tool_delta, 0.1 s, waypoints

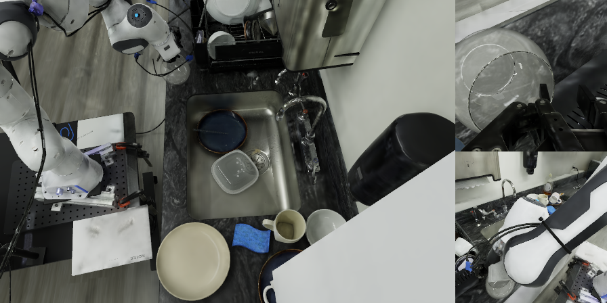R -209 862 890, 15 86 48, 27 -50 82, 36. Camera 974, -1 89 45, 100 1 0

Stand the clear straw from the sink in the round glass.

R470464451511506497501
